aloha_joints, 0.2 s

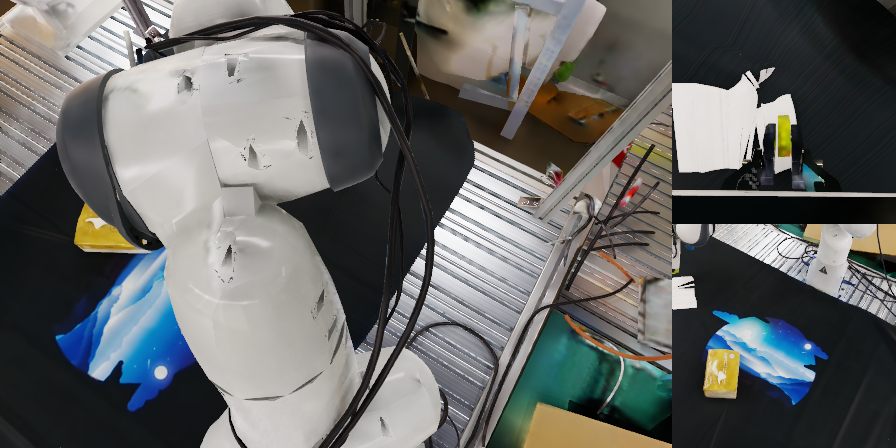R joints -34 22 -17 -132 23 164 21, 466 339 67, 16 15 -98, 68 -73 0, 11. Camera 12 -28 859, 33 25 -91, 55 -83 -3
[-0.601, 0.383, -0.297, -2.298, 0.408, 2.869, 0.364, 0.14]

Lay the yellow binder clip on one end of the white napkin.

[-0.608, 0.393, -0.293, -2.292, 0.412, 2.867, 0.358, 0.00]
